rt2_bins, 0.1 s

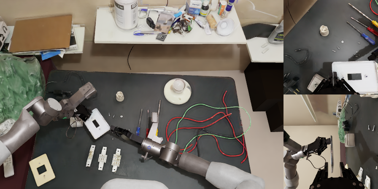R 379 92 123, 42 91 0, 0 0 -100, 31. L 458 198 134, 29 -41 -86, -82 -57 0, 3. Camera 48 -16 1198, 42 -1 -91, -2 -100 0

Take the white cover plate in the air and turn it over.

0 129 130 128 128 128 128 140 128 128 128 128 128 128 255
